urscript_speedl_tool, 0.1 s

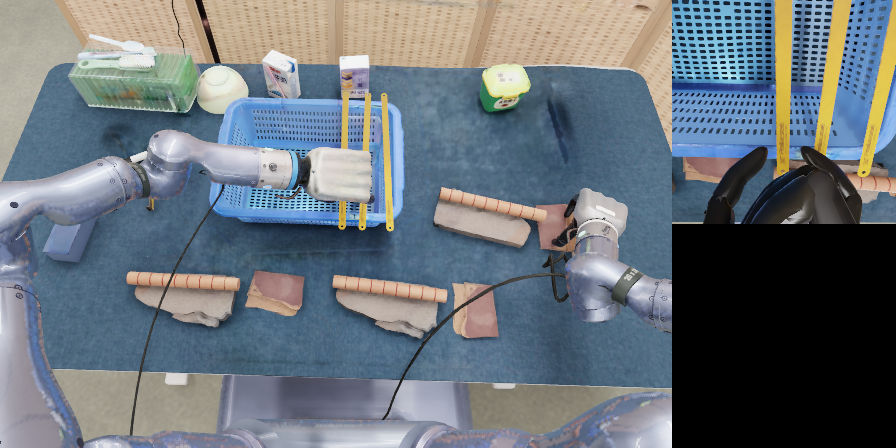R 418 803 402, -44 86 25, 50 0 87, 60, tips -34 89 122, -50 136 136, -46 76 90, -56 72 72, -63 75 50. L 1 696 410, 0 100 -9, 100 0 -3, 27, tips 22 95 112, 46 118 134, 39 78 83, 46 78 64, 56 80 46. Camera 826, -1 89 46, 100 2 0

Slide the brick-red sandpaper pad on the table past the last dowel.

speedl(in_tool([-0.013, 0.006, 0.025, 0.02, -0.01, -0.04]), a=5) # right
rq_move(102) # right
set_thumb([0.000, 0.000, 0.000]) # right
set_index([0.000, 0.000, 0.000]) # right
set_middle([0.000, 0.000, 0.000]) # right
set_ring([0.000, 0.000, 0.000]) # right
set_little([0.000, 0.000, 0.000]) # right
speedl(in_tool([0.000, 0.000, 0.000, 0.00, 0.00, 0.00]), a=5) # left
rq_move(186) # left
set_thumb([0.000, 0.000, 0.000]) # left
set_index([0.000, 0.000, 0.000]) # left
set_middle([0.000, 0.000, 0.000]) # left
set_ring([0.000, 0.000, 0.000]) # left
set_little([0.000, 0.000, 0.000]) # left
